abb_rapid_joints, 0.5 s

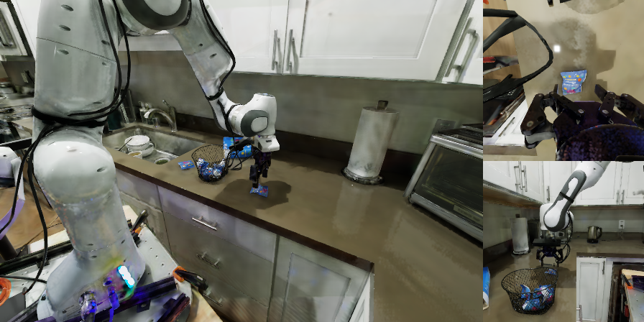R joints -1 19 -2 -129 0 147 71, 540 -31 40, -1 0 -100, 96 29 -1, 88. Camera -26 -487 501, 63 63 -45, 71 -71 1
MoveAbsJ [-1.4,18.8,-1.7,-128.7,0.2,147.3,71.2], vmax, fine, tool0;
g_MoveTo 88.4;

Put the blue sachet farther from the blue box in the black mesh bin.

MoveAbsJ [-1.7,21.4,-1.5,-129.1,0.6,151.0,70.7], vmax, fine, tool0;
